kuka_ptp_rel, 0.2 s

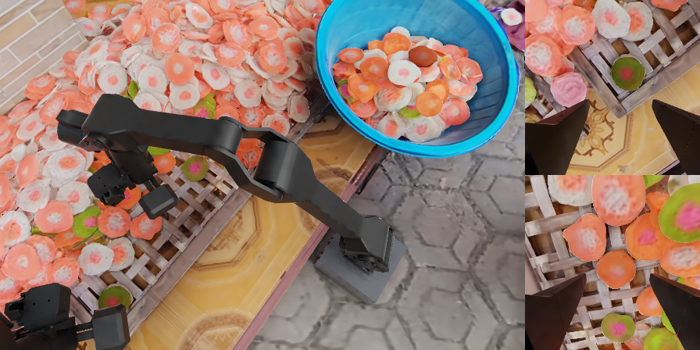R joints 20 134 122 -73 -7 -55, 439 -52 53, 3 13 -99, 97 -25 -1, 75. L joints -2 93 70 -56 8 37, 327 194 91, 19 -14 -97, -64 -77 -1, 74. Camera 97 -2 696, 24 -32 -92, -80 -60 0

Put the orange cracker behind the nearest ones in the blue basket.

R: PTP_REL {A1 0.00, A2 -0.33, A3 -5.22, A4 4.81, A5 0.00, A6 -0.02}
R: GRIP(75.3)
L: GRIP(74.3)
